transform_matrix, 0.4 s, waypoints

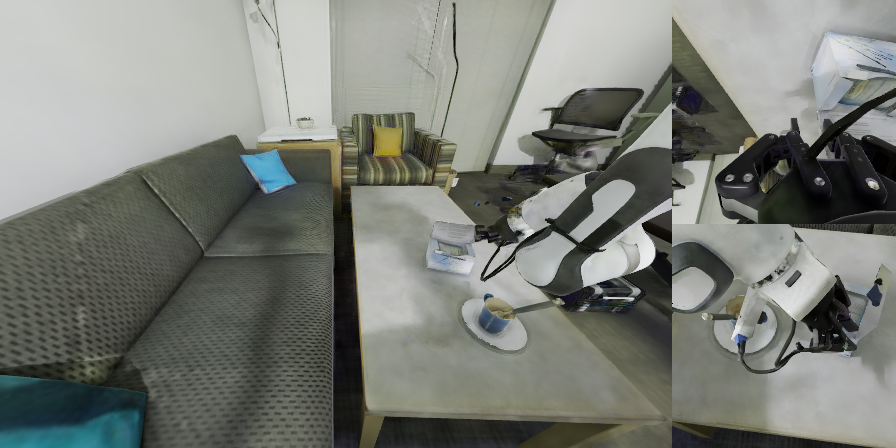R 705 -69 122, 61 -18 -77, 30 95 1, 33. Camera 266 471 521, 83 -13 -54, -17 -99 -2
matrix: -0.733 0.302 0.610 0.705 0.239 0.953 -0.185 -0.069 -0.637 0.011 -0.771 0.122; gripper: 0.033

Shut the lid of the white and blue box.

matrix: -0.744 0.447 0.496 0.669 0.372 0.895 -0.248 -0.056 -0.555 0.000 -0.832 0.169
